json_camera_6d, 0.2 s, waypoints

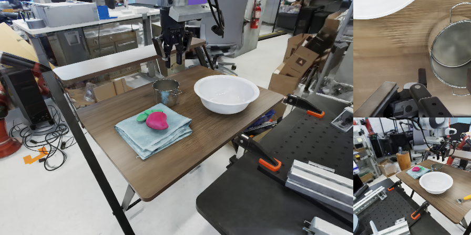R -10 -184 656, 0 80 60, -78 38 -50, 44. Camera 372, -2 -81 -59
{"arm": {"position": [-0.010, -0.184, 0.656], "rotation": [0.627, 0.462, -0.628, -0.779, 0.377, -0.501], "gripper": 0.044}}

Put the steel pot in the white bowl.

{"arm": {"position": [-0.005, -0.188, 0.661], "rotation": [0.640, 0.441, -0.629, -0.768, 0.391, -0.507], "gripper": 0.044}}
